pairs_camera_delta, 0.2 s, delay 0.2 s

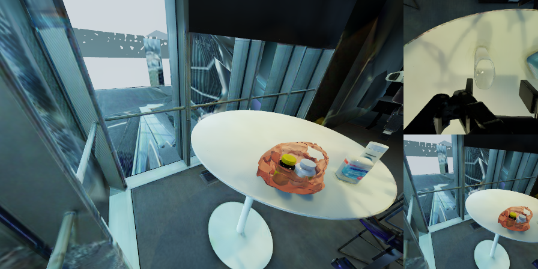R 645 4 475, -1 87 49, -84 25 -47, 60. Camera 383, 2 -87 -49

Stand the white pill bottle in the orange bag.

position x=+12 y=-7 z=+6 rotation rx=+0.1 ry=-1.5 rz=-0.3
